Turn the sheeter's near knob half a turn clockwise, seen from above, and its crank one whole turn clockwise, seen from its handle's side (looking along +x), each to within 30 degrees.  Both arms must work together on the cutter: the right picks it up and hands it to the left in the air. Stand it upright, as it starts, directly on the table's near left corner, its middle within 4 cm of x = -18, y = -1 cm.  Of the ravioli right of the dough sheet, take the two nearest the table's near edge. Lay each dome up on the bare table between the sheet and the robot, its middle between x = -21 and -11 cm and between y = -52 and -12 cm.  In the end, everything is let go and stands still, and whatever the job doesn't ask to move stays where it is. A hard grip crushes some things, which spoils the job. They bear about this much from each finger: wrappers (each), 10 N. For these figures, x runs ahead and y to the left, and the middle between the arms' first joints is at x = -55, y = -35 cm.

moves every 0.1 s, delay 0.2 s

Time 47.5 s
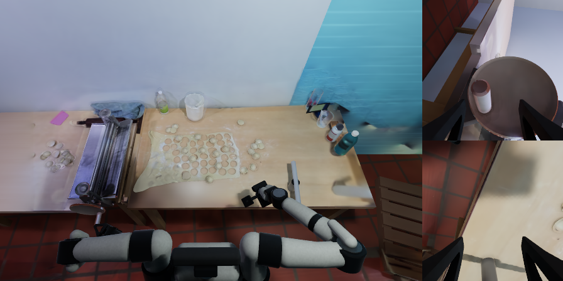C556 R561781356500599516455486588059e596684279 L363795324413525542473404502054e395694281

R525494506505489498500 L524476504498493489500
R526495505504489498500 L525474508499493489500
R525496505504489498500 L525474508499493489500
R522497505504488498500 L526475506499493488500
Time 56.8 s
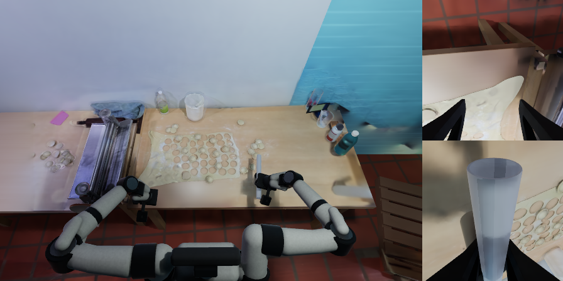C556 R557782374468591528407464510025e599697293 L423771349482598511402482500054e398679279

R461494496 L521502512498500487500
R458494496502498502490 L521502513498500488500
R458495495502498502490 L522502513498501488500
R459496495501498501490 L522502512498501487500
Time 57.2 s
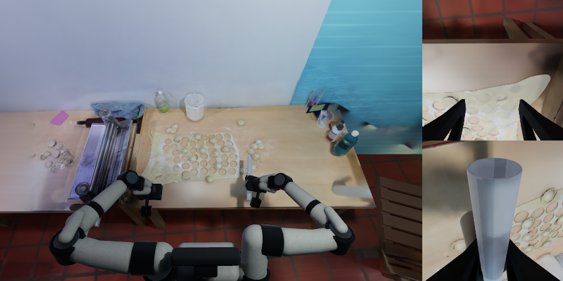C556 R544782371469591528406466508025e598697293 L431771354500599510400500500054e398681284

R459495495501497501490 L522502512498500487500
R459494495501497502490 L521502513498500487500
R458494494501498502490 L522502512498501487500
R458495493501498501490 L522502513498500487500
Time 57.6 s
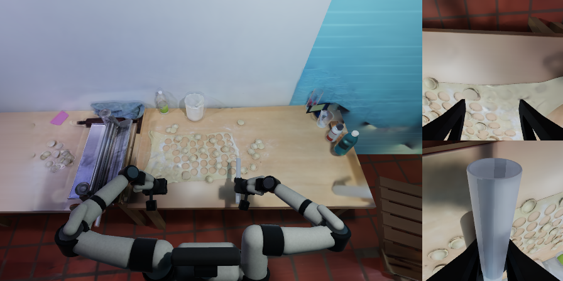C556 R530782368468591527406465505025e598700296 L440771359518598509402518500054e398684290

R458495493501497501490 L522502512498500487500
R457495493500497502490 L522501512498500487500
R458496493500498502490 L522502512498501487500
R458496491500497502490 L522502512498501487500e499520516
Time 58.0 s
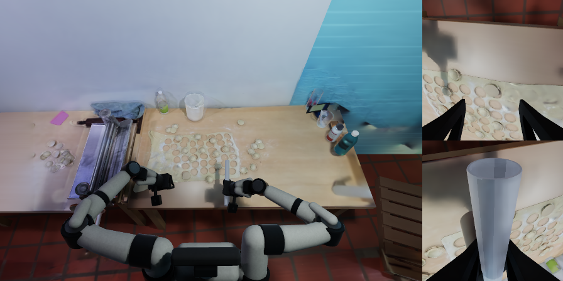C556 R516782365468591527406466503025e596705301 L448771365536593508407536500054e399688296

R457497490500497502490 L521502512498501488500e499521515
R457497490500497502490 L521504511497500487500
R458497490500497501490e484509521 L522504510497500487500
R458497490501497501490e483507522 L522502511498500487500
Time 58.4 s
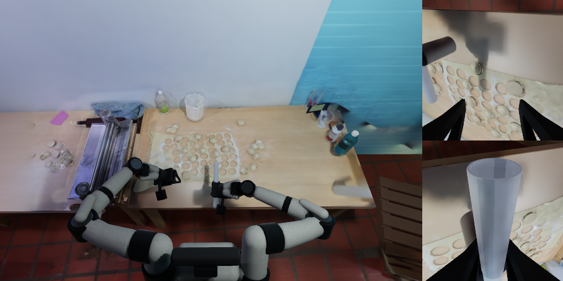C556 R502782363467591526406465501025e592710308 L457770371551585507414552500054e399694302

R462494493502497501490 L521500511498501488500
R467493497502498502490 L517502509498501490500
R474495497 L514503507499501492500
R484497497 L508503504499500496500
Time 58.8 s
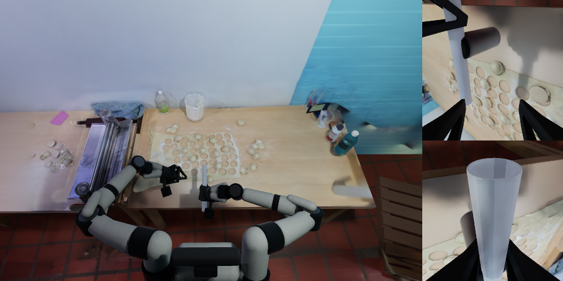C556 R488783359465590525406465498025e587715314 L465770375565575505425566498054e400701307

R491497497e494496506 L507503505499500496500
R496498499e497493504 L508502506499500495500
R496496501 L510502505499501494500
R493494500 L508502503499501495500
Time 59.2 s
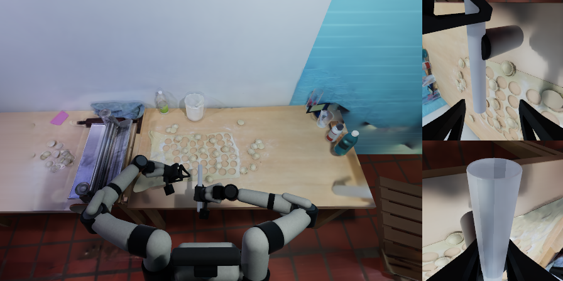C556 R484783358467591525406466498025e584716317 L469770378572569505431572497054e401705310

R493494500 L506502504500500496500
R495495500 L504503503
R497496500 L504503504500500498500
R498498500 L504502505500500497500
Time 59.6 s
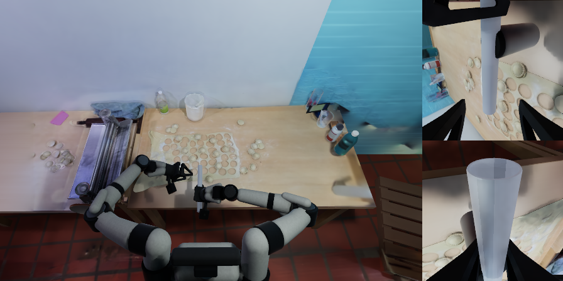C556 R483782358465590525406465497024e584715318 L472770379576565504435576497054e402708312

L504502504
Re498493502 L503503502500501498500
Re498492502 L501502501
L500503500
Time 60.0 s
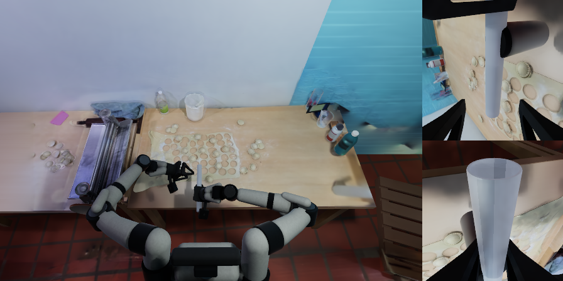C556 R483782358464590525407464497024e584715318 L474770380579562504438579497054e403709313

R502502501 L499503499
R501502500 L499503500
L499503500
L500501500
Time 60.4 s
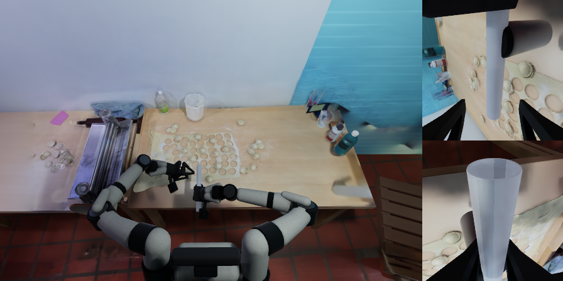C556 R483781358464590526407464497024e583713318 L474770381579561504439579497054e403710313

hold
hold
hold
hold
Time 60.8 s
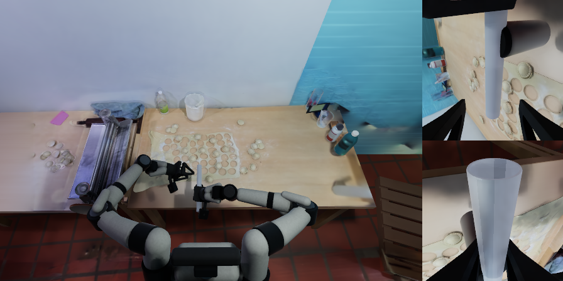C556 R483782358465590525407464497024e583713318 L474770381579561504439579497054e403711313

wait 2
L509507499
L517514498500501501500
L515512499
L515513497
L514513499
L515514497500501500500
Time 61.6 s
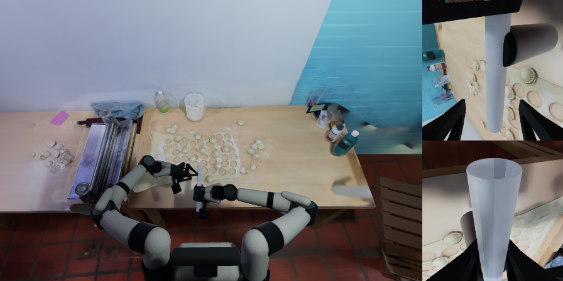C556 R483782358465590525407464497024e583713318 L478773381579561503439579498054e405713315

L511509496
L508507499
L507507500
L508508500
